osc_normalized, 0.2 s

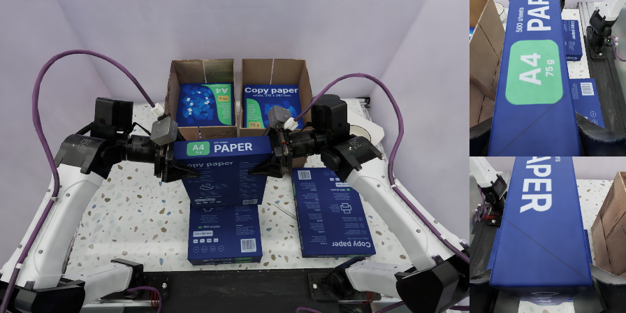R 237 -29 330, -8 98 -17, 100 8 0, 48. L 228 98 339, 5 -96 -28, -100 -5 0, 48. Camera -80 -1 851, 54 1 -84, 0 -100 -2

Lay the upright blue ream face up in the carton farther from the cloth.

[-0.005, 0.003, 0.043, 0.005, -0.005, 0.003, 0.86, -0.007, 0.000, 0.044, 0.000, -0.007, 0.006, 0.86]
